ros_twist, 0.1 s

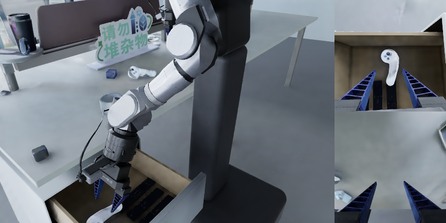R 366 -270 371, 0 -1 -100, 5 -100 1, 71. L -24 544 121, 3 48 -88, 100 0 3, 72. Camera -506 823 754, 55 -66 -51, -76 -65 0

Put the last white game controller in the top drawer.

right_twist: {linear: {x: 0.000, y: 0.000, z: 0.000}, angular: {x: 0.00, y: 0.00, z: 0.00}}
right_gripper: {position: 0.072}
left_twist: {linear: {x: -0.018, y: -0.002, z: 0.237}, angular: {x: -0.30, y: 0.03, z: -0.23}}
left_gripper: {position: 0.073}
